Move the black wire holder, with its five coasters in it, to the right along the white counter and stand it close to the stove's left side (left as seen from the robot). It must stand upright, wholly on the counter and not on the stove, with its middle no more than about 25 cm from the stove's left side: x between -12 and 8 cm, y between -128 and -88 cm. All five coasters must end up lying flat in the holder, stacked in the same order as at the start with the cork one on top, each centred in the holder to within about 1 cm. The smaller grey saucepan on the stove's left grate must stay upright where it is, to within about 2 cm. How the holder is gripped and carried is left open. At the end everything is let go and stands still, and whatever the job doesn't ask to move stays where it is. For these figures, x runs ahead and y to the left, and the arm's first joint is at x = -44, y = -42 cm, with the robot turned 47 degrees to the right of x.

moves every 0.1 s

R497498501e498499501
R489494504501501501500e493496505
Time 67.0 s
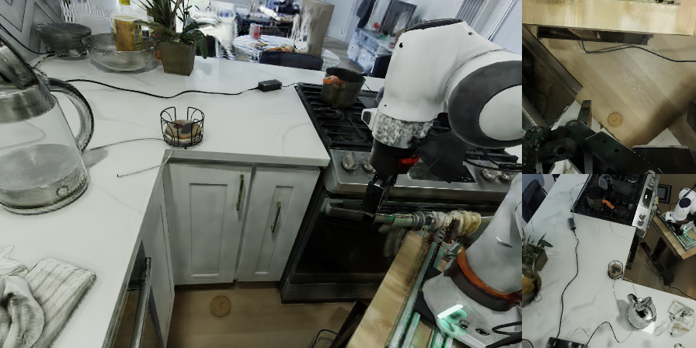C538 R576595349515599491440502420084e674495312

R475486509501502502500e484491511
R458478516502504503500e472486519
R442470524503506504500e459481528
R428466533503509504500e446478536
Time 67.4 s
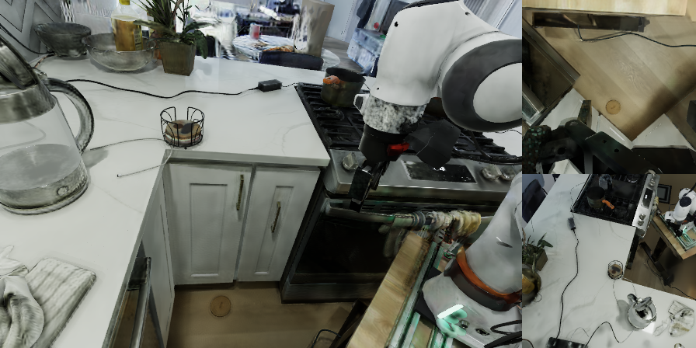C538 R566589352509599494438501422084e668492316

R415465541503511505500e434478544
R405467550503512505500e423481551
R397471559503514505500e415486556
R392476567503516505500e408493559
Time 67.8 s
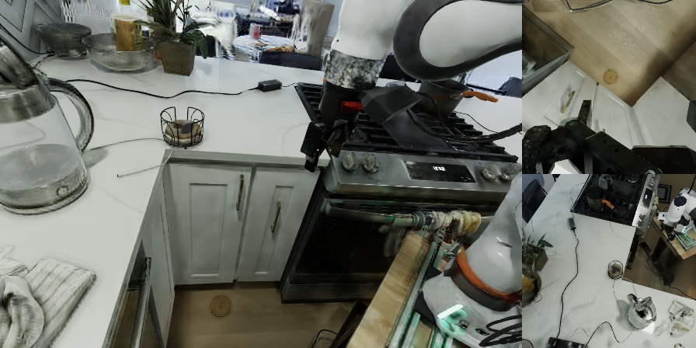C538 R541578365500600497429498430084e652488326

R389483574504517505500e404502561
R389490580505518506500e403512561
R419497560503514503500e427513546
R422502561504514503500e429520543
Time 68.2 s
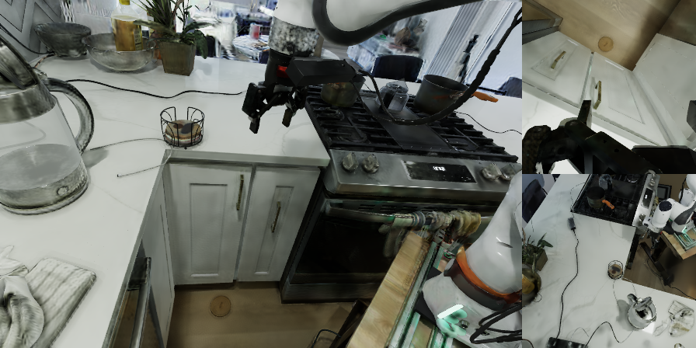C538 R516574383494600501420496440084e631488339

R422504565506515504500e430527542
R417506575508517506500e428535543
R419511580508518507500e427542544
R425518580507518506500e430547542
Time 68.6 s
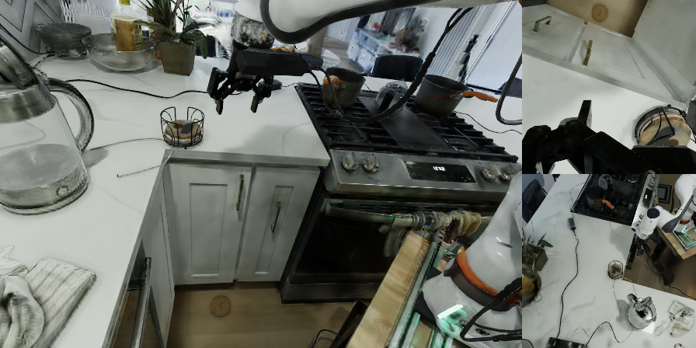C538 R493576404488599510411494454084e611496351

R434521575507516505500e437550538
R443521566507514505500e445549533
R452518555507512504500e455545526
R462513543506510504500e465537520
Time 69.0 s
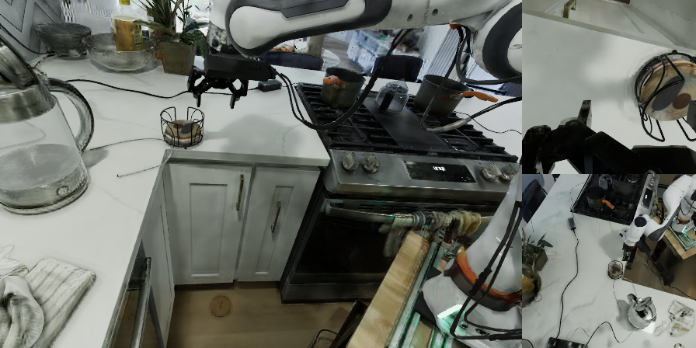C538 R478583421486598517406492466084e597508359

R473507531504507503500e475528514
R483502520503505502500e484518508
R490499513502503501500
R494497508502502500500
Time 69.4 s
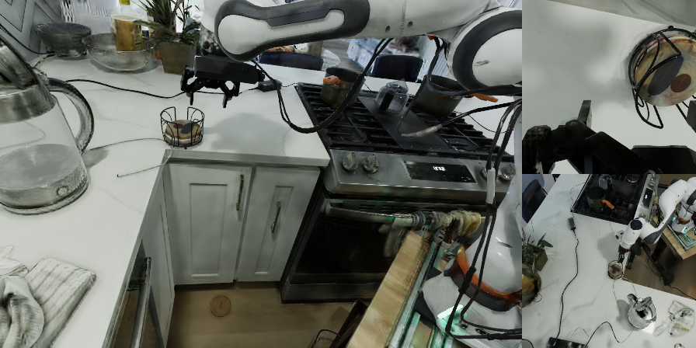C538 R473585426484597519405491469084e593513362

R497498506
R499499505
R500500504
R500500503
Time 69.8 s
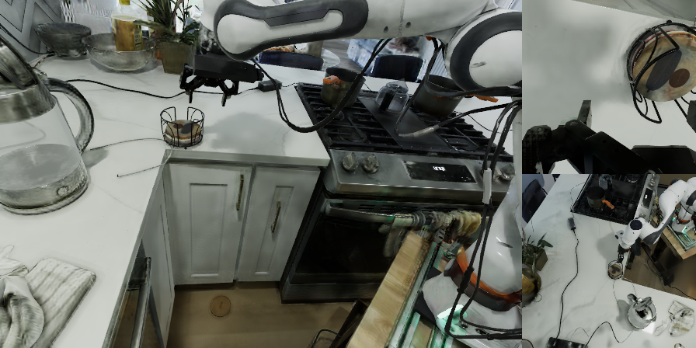C538 R473584428484597520405490470084e592514362

hold
hold
hold
hold
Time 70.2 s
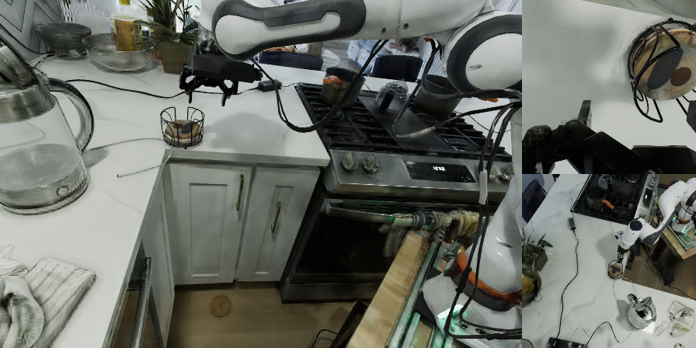C538 R472584428485597521405491470084e591514362

hold
hold
hold
hold
R497507501500500500487
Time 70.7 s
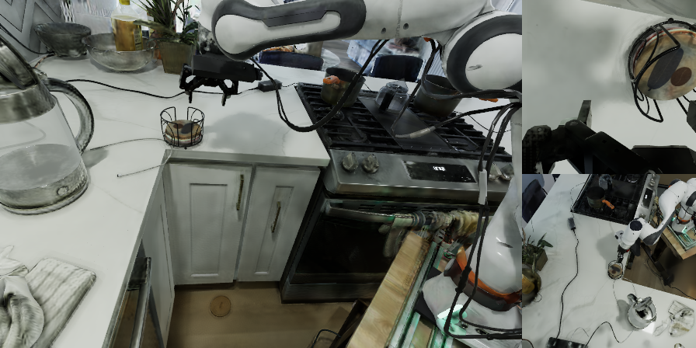C538 R473584428485597521405492470083e591514363

R494514501500499500487
R492526504500499501466
R489535506500498501476
R488535508501498502463
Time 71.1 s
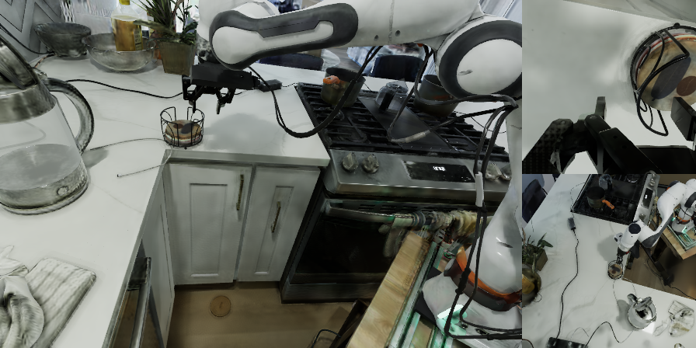C538 R472591428486597520405493470056e590517363

R488533509501499502473
R490523509501499502477
R491515507501499503487
R492506506501499503468
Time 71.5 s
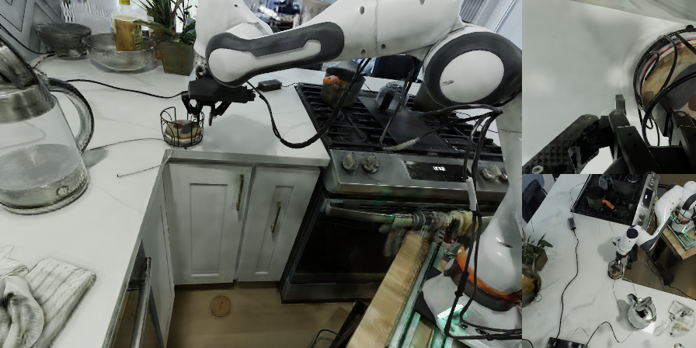C538 R470599429487597520405493470026e587520365

R493501504501499503472
R494498504501499503476
R495498504501499503486
R495499503501499502495
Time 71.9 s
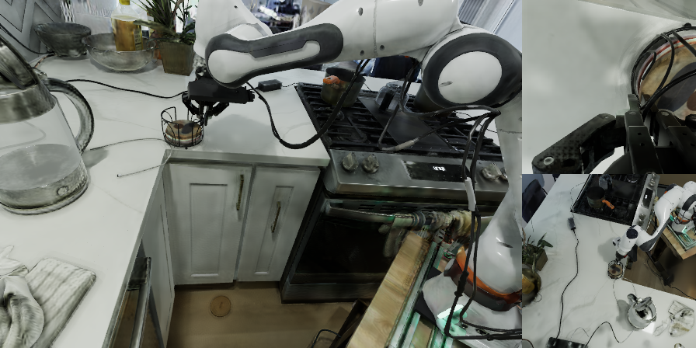C538 R470599430487597520405493470005e587521365

R495499503501499502495
R496499503501499502495
R497499502
R498499502
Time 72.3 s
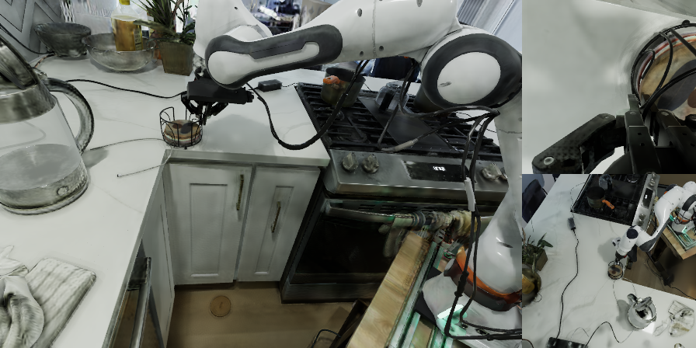C538 R469599430485597521405492469005e587521365

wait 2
R501497500
R501494500
R501489500
R501484500
R501477500
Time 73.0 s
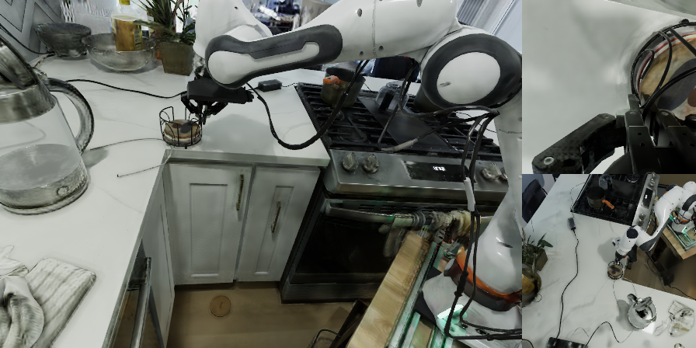C538 R468599431484596521405492469005e587521365

R501471499
R502469498
R504469497
R505475496
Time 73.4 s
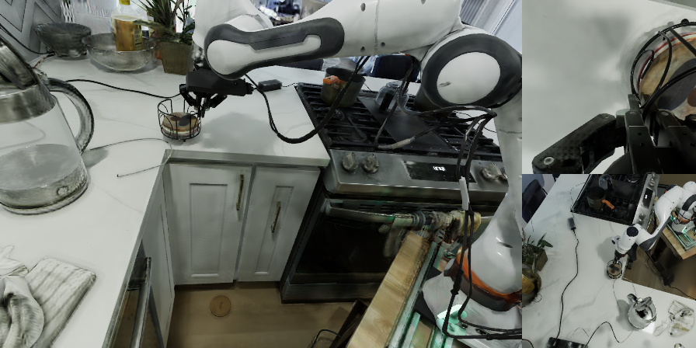C538 R467593432483596522405491469005e587521365

R505481495
R506486494
R506489493
R506489493
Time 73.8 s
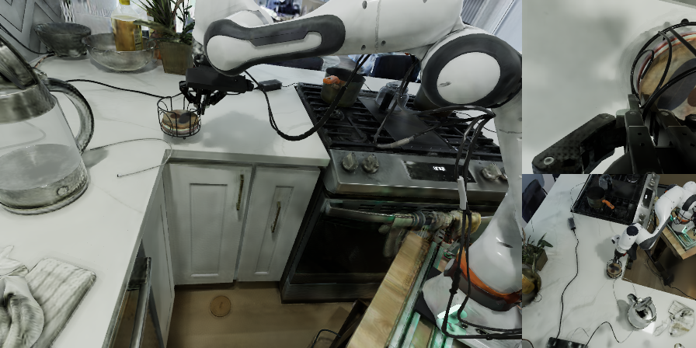C538 R467592432484596522405491469005e587521365

R506489493
R505489494
R503491495
R502495496
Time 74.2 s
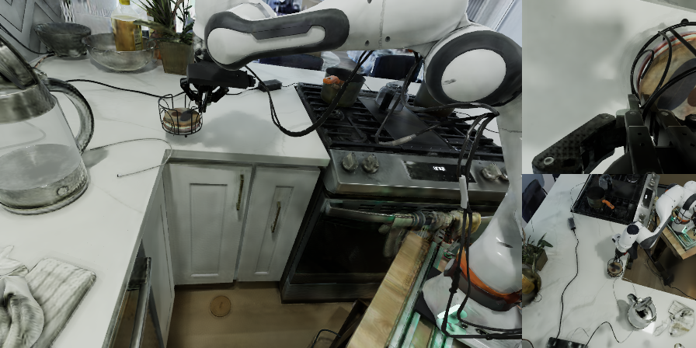C538 R469589431485596522405492469005e588520365

R501499497
R500503499
R500504500
R500504500
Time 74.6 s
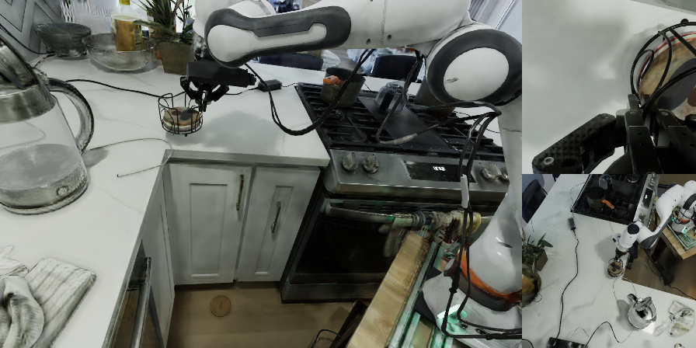C538 R469588430485597521405492469005e588519364

R500503500
R500503500
hold
hold
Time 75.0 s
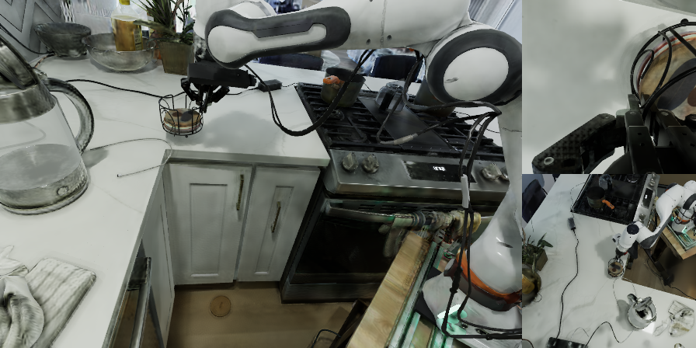C538 R469589430485597521405492469005e588519365

hold
R498499501
R498499501
R505499503
R511499505500501501495
R526499509500502501495
R539498511500503501495
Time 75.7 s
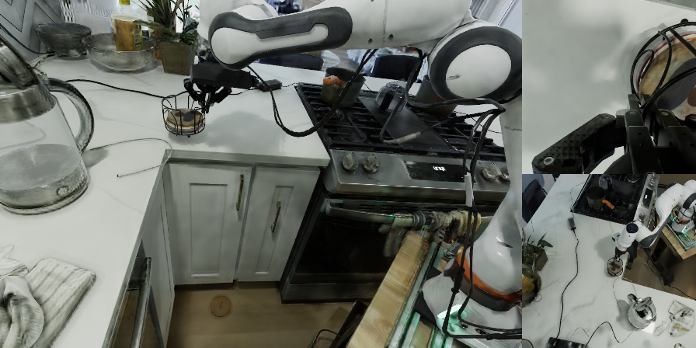C538 R472590433485597521405491470005e590518365

R538497509500503500495
R544496508500503500495
R547496507500503500495
R550496507500504500495
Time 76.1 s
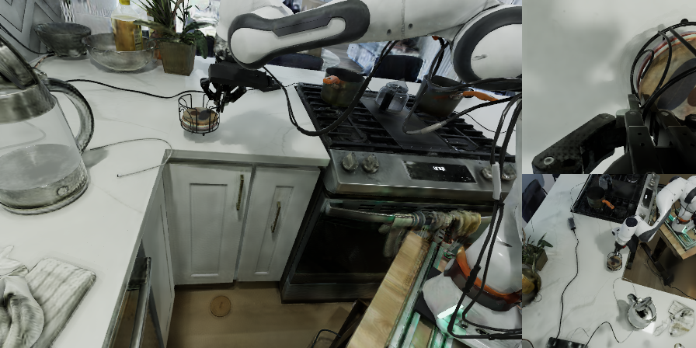C538 R482590437485597521404491473005e596511365

R554497509501504500495
R555496510501504500495
R555496509501504500495
R555496509501504500495
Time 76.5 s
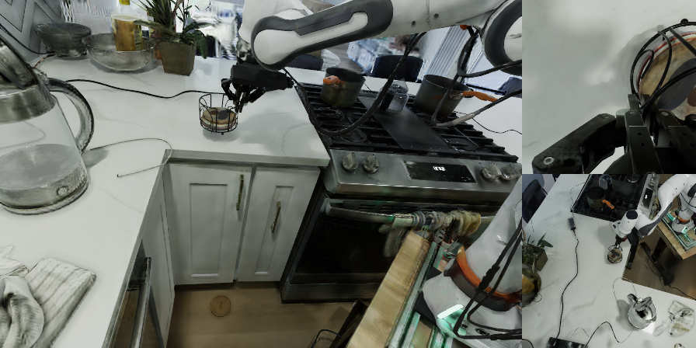C538 R496590441487597522403492477005e604504363

R554496509501504501495
R553496509501504501495
R553496510500504501495
R552495510500504501495
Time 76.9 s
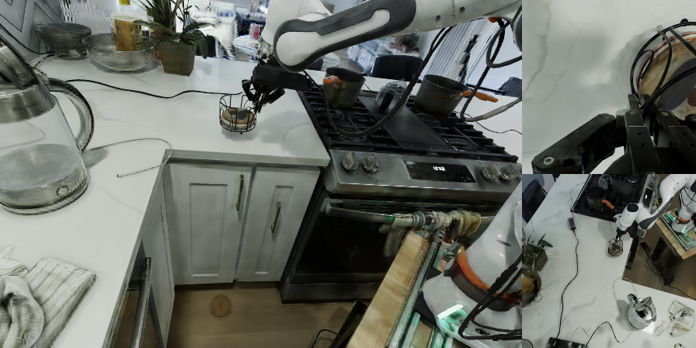C538 R511590446488597522402492481005e612499361

R551495511501504501495
R550495511501504501495
R550495511501504501495
R549495510501503501495
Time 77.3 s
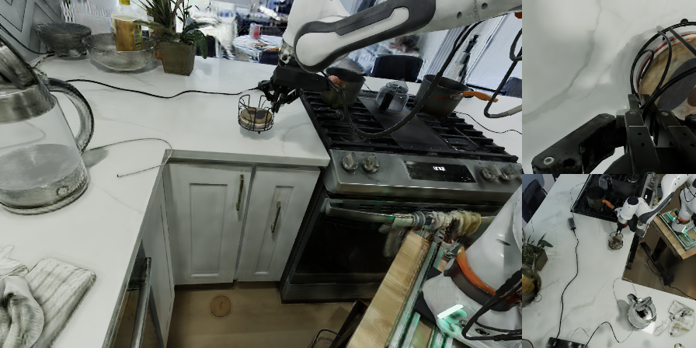C538 R525590450489597522401492486005e618495359

R548497510501503501495
R544499509
R538500508
R527500505
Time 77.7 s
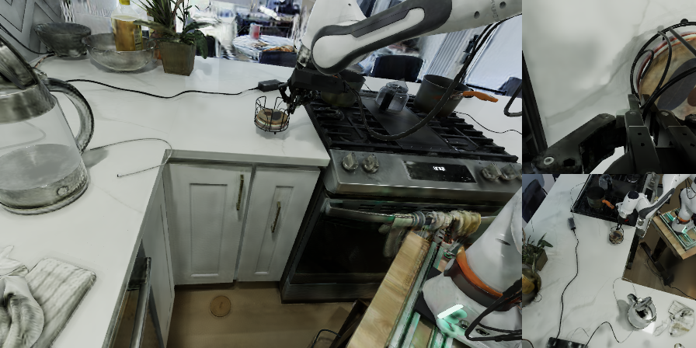C538 R538592454490597522401493488005e623493357

R518504503
R510507501
R506509501
R505508502
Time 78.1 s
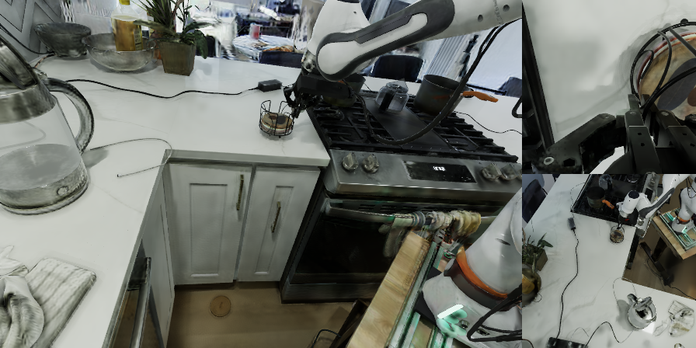C538 R542595454490597522401492488005e625492356

R504506503
R503503504
R502503505
R501504505
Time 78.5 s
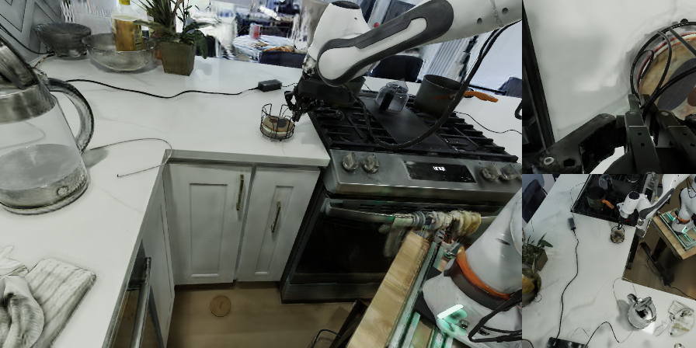C538 R543597453490597522401492488005e625492356

R500505505
R499504506
R499502506
R498501507
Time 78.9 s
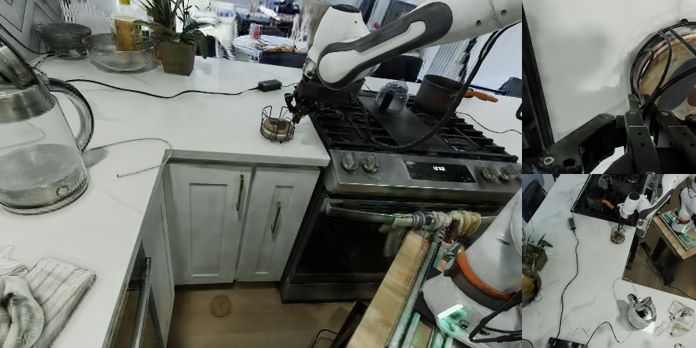C538 R543599453489597522401492488005e624493357

R498499507
R498499507
R498498507
R498498507
R498499506
R498499504
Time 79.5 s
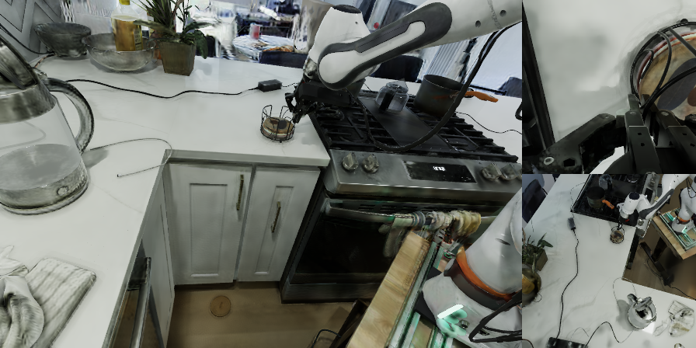C538 R543599454489597523401491488005e624493357

R497499503
R497499502
R497499501
R498499500
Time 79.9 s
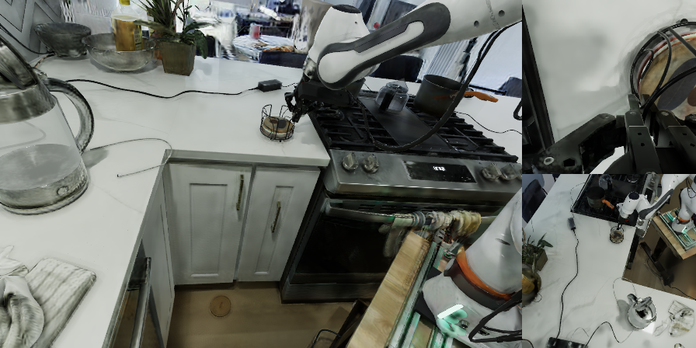C538 R543599455489597524401491488005e624493357

hold
hold
hold
hold
hold
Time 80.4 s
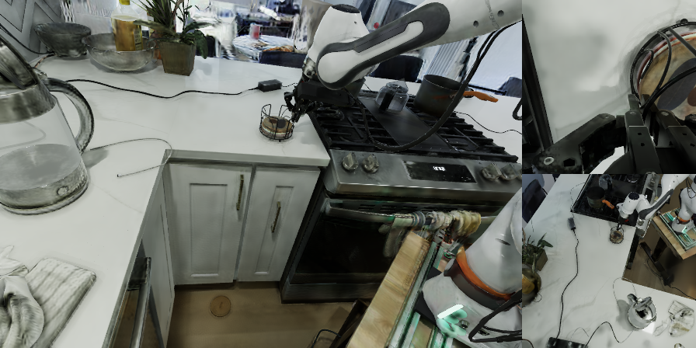C538 R542599455488596524401491488005e624493357

R501500499500501500525
R501500499500501500525
R501501499500501500523
R502504497499501499514
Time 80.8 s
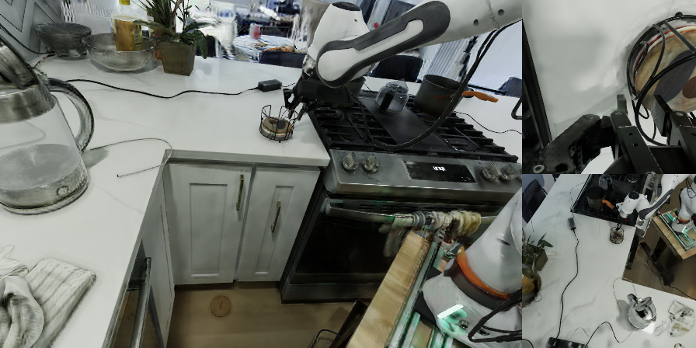C538 R542597456488596524401491488028e624493357

R503506496499501499505
R503506496
R504506496
R503505497
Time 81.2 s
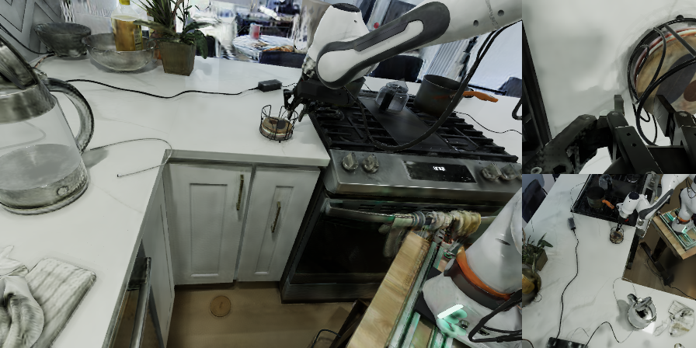C538 R542598455488596524401491488030e624493357

R502503498
hold
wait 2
R502494499
R502488498
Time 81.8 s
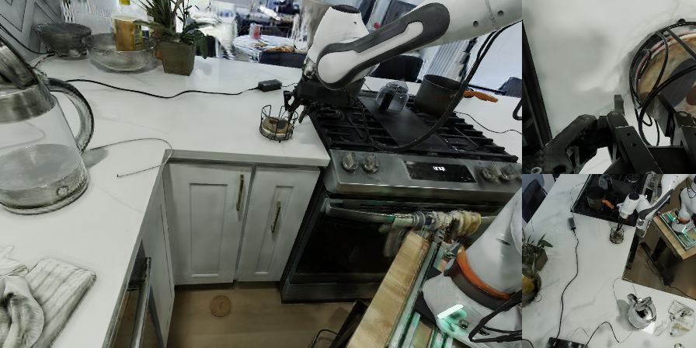C538 R542599455489597523401491489030e624493357

R504474494
R505461491
R506448488500500500534
R507440486501500500534
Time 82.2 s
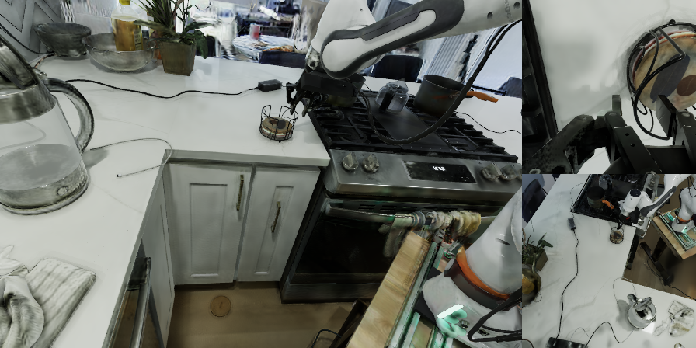C538 R543590453489597523401491489038e627491354

R507445487501500500540
R506453489501499500540
R505470493501499500532
R503484497500499499523
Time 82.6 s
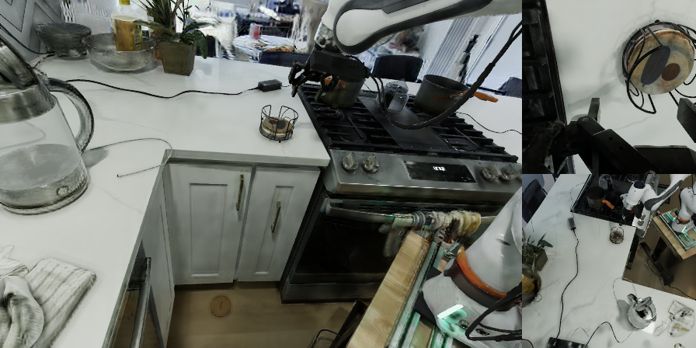C538 R545577449488597523401491489075e633489349

R501494499500499499514
R500497500500499499505
R499497501
R499497501
R499497501
